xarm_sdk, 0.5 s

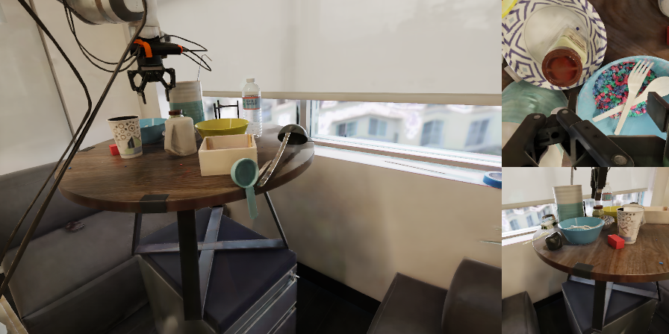R 600 170 144, 6 12 -99, -89 46 0, 70. Camera 71 -588 231, 75 55 -36, 57 -82 -5
arm.set_servo_cartesian([600.2, 169.8, 143.7, -179.8, 7.6, -117.2])
arm.set_gripper_position(678)

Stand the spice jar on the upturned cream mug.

arm.set_servo_cartesian([618.9, 131.2, 152.2, -180.2, 10.4, -112.1])
arm.set_gripper_position(671)
